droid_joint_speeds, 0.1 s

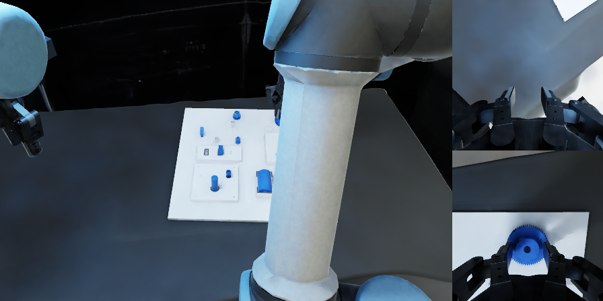R joints -197 -60 102 -132 -90 -6, 620 -297 39, 0 0 -100, -19 -98 0, 42. L joints -205 -117 117 -90 -89 18, 328 247 311, 0 2 -100, -69 -72 -2, 36. Camera -124 0 723, 67 -11 -73, -16 -99 0

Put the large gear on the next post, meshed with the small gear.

[0.00, 0.00, 0.00, 0.00, 0.00, 0.00, 0.55, 0.00, 0.00, 0.00, 0.00, 0.00, 0.00, 0.58]
